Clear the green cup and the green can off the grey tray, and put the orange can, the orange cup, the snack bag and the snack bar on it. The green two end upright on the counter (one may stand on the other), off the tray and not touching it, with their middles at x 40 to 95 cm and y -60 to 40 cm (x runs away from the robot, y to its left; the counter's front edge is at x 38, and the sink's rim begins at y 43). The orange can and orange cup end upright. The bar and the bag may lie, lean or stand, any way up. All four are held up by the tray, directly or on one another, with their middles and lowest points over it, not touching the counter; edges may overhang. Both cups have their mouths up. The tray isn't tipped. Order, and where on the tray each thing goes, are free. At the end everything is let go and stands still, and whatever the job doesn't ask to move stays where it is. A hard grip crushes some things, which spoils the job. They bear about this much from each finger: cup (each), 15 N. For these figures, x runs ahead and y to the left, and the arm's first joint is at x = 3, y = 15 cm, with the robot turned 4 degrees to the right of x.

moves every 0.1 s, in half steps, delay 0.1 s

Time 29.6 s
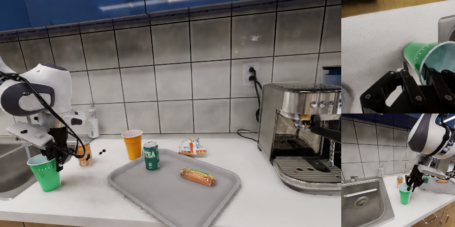C515 R393580386472596509409471529033e412434302

R511460496498500501540
R523426491498500501537
R531398486497500499528
R563404493496490498520
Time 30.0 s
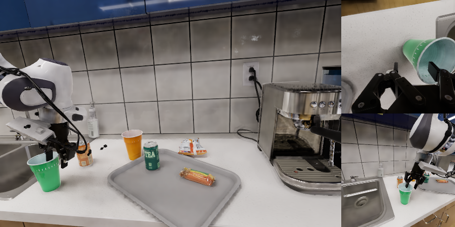C515 R395575387472596510409470529066e413432298

R589422501494480494512
R627454516493462488500
R652480534493446483500
R668500550495432480500
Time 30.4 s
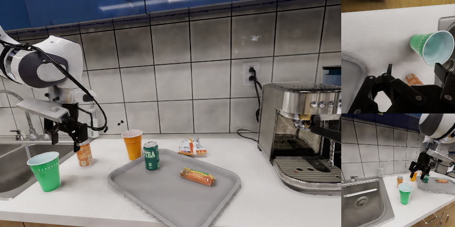C515 R408563387475597507405474519082e417429290

R674512563494422478500
R673524570496416477500
R673530575498414476500
R674534576500414477500
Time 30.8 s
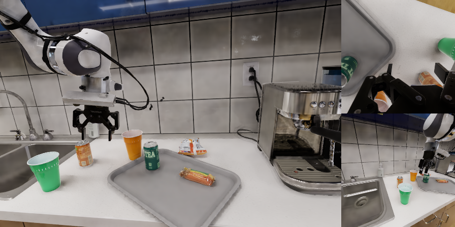C515 R437561395486599500403487478082e422432297

R673534575500416477500
R661530570501428481500
R650528565500440484500
R621526557500454488500
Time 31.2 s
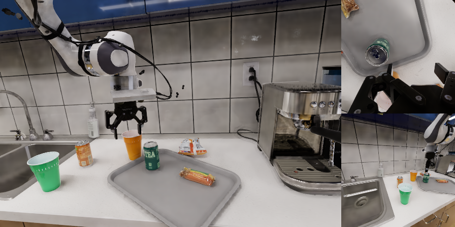C515 R461563403496600501417497445082e427436306

R597524547498466492500
R561522534496476493500
R533520525495484496500
R515518517494490497500
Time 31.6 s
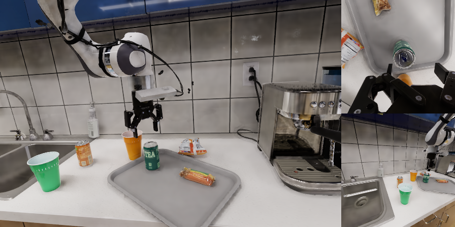C515 R471564407499600502423501436082e431440310

R510518513494492497500
R508516509494494497500
R508516509494494497500
R505516509496496498500
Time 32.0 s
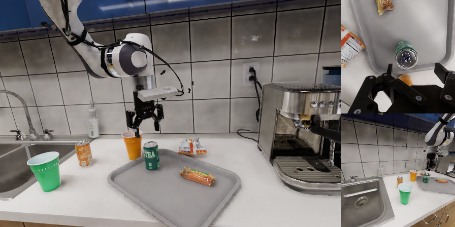C515 R472564408499600501425500434082e431441311

R503512510
R501508506
hold
hold
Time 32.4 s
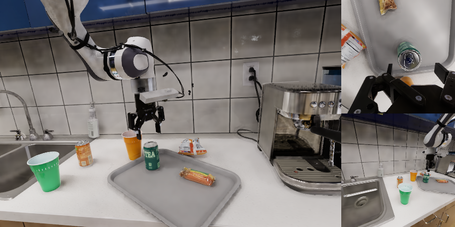C515 R473567409500600500426500433082e432442313

R498494497
R498496497
R498496497
R500496496
R500496496
R500496496
R500496496
R500496496
R502518496
R505540497
R506570499
R506596503
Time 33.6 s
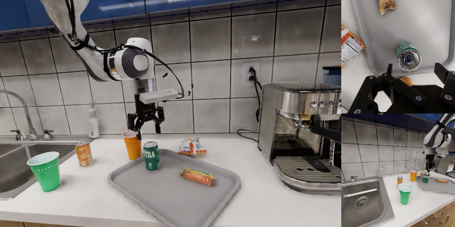C515 R473569408500600499426499433082e432444315

R508598509
R507590512
R506562515
R506536518505500501500
